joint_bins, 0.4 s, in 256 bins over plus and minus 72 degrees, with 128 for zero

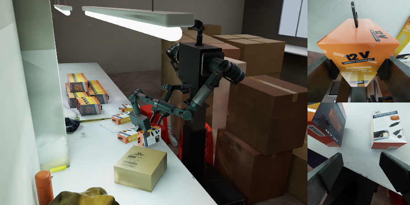R joints -119 102 53 -120 -24 60 0, 317 -17 114, 59 31 -75, 42 -91 -5, 62. L joints -122 -100 128 -74 -29 113 -66, 456 151 116, -28 -11 -95, 35 -94 1, 44. Camera 949 1674 921, -32 -88 -34, -94 34 0

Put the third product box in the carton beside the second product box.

160 121 152 128 154 172 124 191 122 134 153 118 123 128 165 64
